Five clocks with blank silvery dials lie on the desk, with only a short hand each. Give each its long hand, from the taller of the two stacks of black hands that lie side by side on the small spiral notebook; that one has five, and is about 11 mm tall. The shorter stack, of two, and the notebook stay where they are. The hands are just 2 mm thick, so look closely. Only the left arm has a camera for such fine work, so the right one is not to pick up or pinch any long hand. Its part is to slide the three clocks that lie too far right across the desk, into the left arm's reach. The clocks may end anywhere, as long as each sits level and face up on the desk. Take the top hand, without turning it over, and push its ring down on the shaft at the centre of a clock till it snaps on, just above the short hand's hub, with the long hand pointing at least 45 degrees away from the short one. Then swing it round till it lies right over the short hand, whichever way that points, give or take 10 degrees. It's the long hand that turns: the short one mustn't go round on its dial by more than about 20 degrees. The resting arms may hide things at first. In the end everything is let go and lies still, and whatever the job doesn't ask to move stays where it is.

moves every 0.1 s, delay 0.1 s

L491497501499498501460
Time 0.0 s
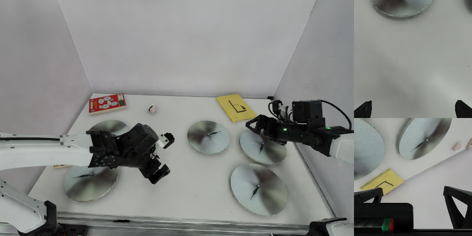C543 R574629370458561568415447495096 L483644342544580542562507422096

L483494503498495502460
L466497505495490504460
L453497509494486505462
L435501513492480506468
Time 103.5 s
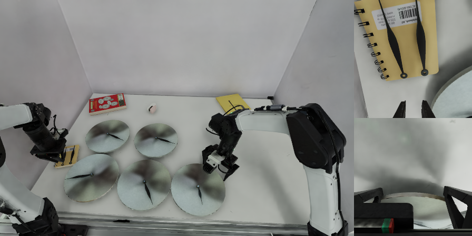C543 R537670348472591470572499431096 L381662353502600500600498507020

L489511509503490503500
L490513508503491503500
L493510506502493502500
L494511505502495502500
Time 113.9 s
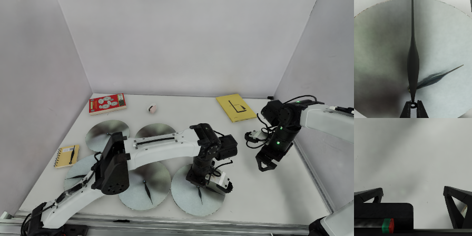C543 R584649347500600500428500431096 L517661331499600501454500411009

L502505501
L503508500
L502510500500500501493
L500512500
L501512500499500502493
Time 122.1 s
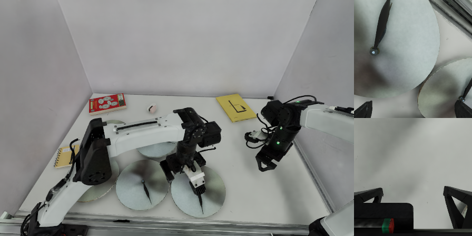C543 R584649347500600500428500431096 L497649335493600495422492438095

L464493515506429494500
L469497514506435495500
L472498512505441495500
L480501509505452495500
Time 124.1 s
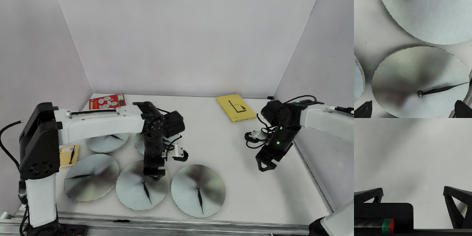C543 R584649347500600500428500431096 L479650340500600500506500400095

hold
hold
hold
hold
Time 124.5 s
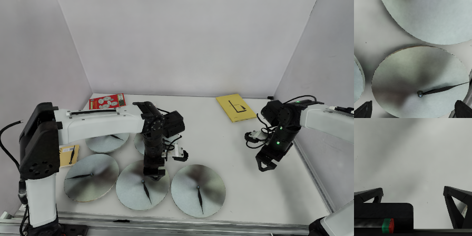C543 R584649347500600500428500431096 L479650340500600500506500400095

hold
hold
hold
hold
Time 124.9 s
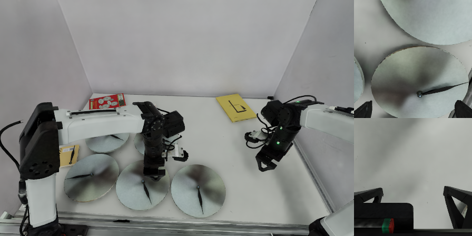C543 R584649347500600500428500431096 L479650340500600500506500400095

hold
hold
hold
hold
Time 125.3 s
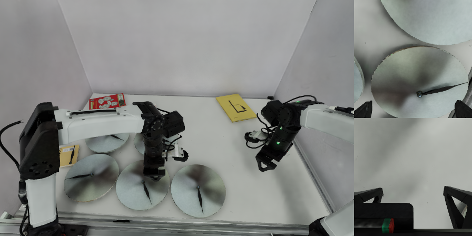C543 R584649347500600500428500431096 L479650340500600500506500400095

done
